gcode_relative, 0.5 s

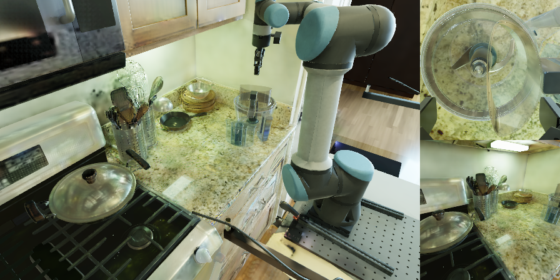R 509 -275 311, 0 -1 -100, -39 92 -1, 85. Camera -47 757 755, 51 -63 -59, -78 -63 0

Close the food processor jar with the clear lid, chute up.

M2
